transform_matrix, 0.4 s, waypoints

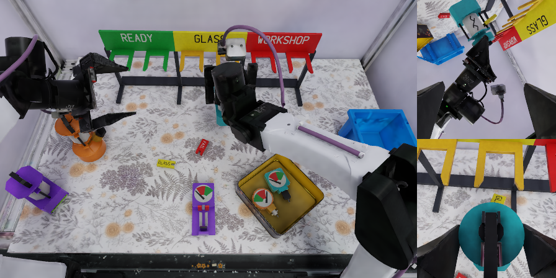R 481 -40 192, 94 6 -33, 7 -100 2, 70. L 390 198 262, 48 -62 -62, 86 18 48, 98. Camera 14 7 708, 50 0 -87, 1 -100 1
right matrix: 0.325 0.073 0.943 0.481 0.043 -0.997 0.063 -0.040 0.945 0.020 -0.328 0.192; gripper: 0.070
left matrix: 0.185 0.855 0.484 0.390 0.764 0.185 -0.618 0.198 -0.618 0.485 -0.619 0.262; gripper: 0.098

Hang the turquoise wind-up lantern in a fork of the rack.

right matrix: 0.272 0.006 0.962 0.503 0.002 -1.000 0.006 -0.045 0.962 0.000 -0.272 0.207; gripper: 0.029
left matrix: 0.210 0.847 0.489 0.381 0.759 0.174 -0.627 0.200 -0.616 0.503 -0.606 0.275; gripper: 0.099
